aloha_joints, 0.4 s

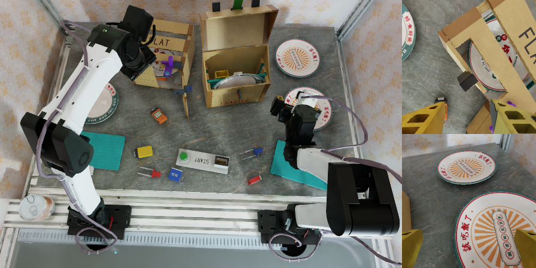R joints 1 89 24 38 14 10, 385 -331 79, 87 -22 -45, -27 -96 -5, 94. L joints -17 116 113 -68 -13 -64, 447 182 187, 39 11 -92, 70 -68 21, 45. Camera 10 -29 844, 32 2 -95, 3 -100 -1
[-0.294, 2.019, 1.979, -1.183, -0.234, -1.121, 0.48, 0.024, 1.558, 0.420, 0.664, 0.251, 0.171, 1.00]

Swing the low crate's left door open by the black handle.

[-0.287, 2.039, 1.901, -1.083, -0.260, -1.149, 0.48, 0.024, 1.558, 0.420, 0.664, 0.251, 0.171, 1.00]
